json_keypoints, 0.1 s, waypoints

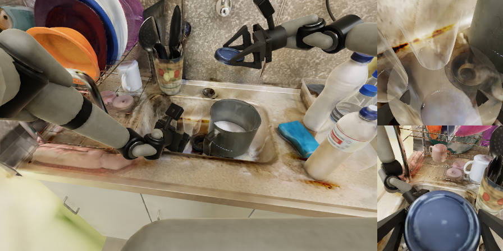R 557 -61 239, -5 94 -33, 100 6 3, 82. L 510 80 -38, 66 -49 -58, -60 -80 0, 75. Base. Camera 65 60 462, 70 -2 -72, -1 -100 1
{"right": {"points": [562.9, -174.4, 277.9, 506.0, -64.5, 237.3, 607.4, -57.9, 240.1]}, "left": {"points": [431.1, 138.7, 31.5, 481.8, 42.5, -37.8, 538.2, 118.3, -37.4]}, "base": [0.0, 0.0, 0.000]}

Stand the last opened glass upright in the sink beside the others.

{"right": {"points": [562.1, -174.7, 277.9, 512.9, -63.8, 237.3, 600.9, -58.7, 240.5]}, "left": {"points": [429.6, 136.1, 30.2, 486.6, 47.9, -38.9, 531.0, 108.0, -38.5]}, "base": [0.0, 0.0, -0.001]}
